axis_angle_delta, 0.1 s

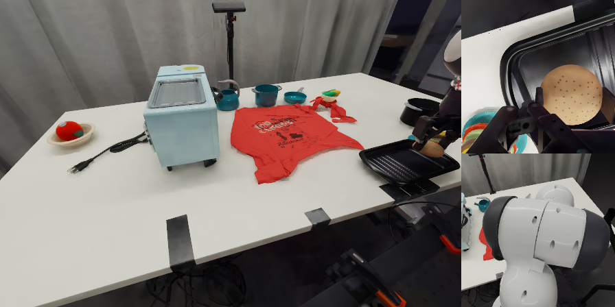R 321 -305 64, 0 0 -100, 43 90 0, 62. Camera 159 382 404, 72 -30 -62, -41 -91 -3

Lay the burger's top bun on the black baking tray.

position: 0.0 0.0 -1.6; rotation: 0.80 0.59 0.03 0.3; gripper: 5.2
